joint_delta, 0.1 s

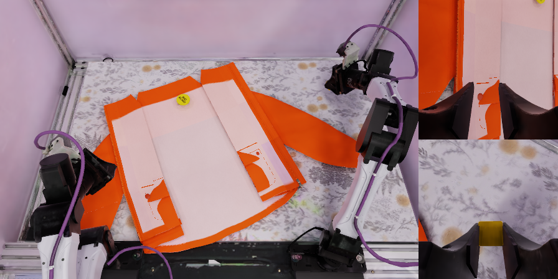R joints -19 133 104 -18 -43 -35, 572 -396 83, 70 48 -54, 56 -83 -1, 26. L joints 11 25 34 -46 11 -31, 194 294 179, 82 -4 -58, 33 -79 52, 29. Camera -173 0 971, 50 2 -86, 1 -100 -2

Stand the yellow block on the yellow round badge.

R499509501493504497489 L500500500500500500501
